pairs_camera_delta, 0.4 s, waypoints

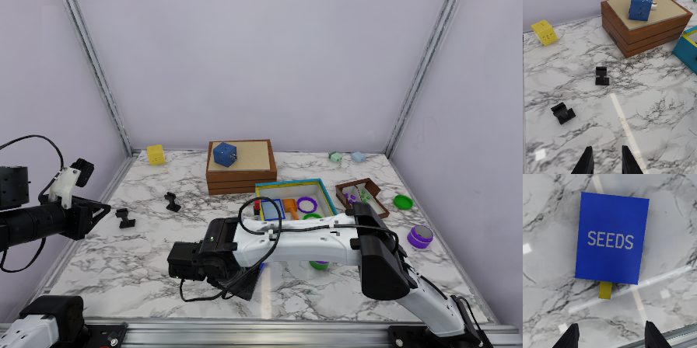R -52 261 606, 8 52 85, 93 26 -25, 47. L -356 75 555, 27 -7 96, 94 23 -24, 23. Camera 658, 1 -76 -64

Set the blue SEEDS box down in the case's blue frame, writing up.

R: position x=+2 y=+23 z=+43 rotation rx=-0.1 ry=+4.5 rz=+3.3 grip=-1 | L: position x=+0 y=+0 z=+0 rotation rx=+0.0 ry=-0.1 rz=+0.0 grip=+1
